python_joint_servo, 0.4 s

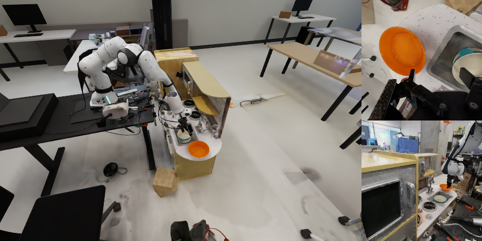R joints -28 60 -7 -94 24 174 -82, 579 -444 109, 25 -24 -94, -43 84 -33, 87. Camera 339 -1246 999, 17 72 -67, 97 -23 0
arm.servo_j([-0.490, 1.049, -0.127, -1.641, 0.420, 3.042, -1.436])
arm.gripper.move(0.087)

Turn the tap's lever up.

arm.servo_j([-0.530, 1.115, -0.108, -1.550, 0.676, 2.872, -1.617])
arm.gripper.move(0.088)
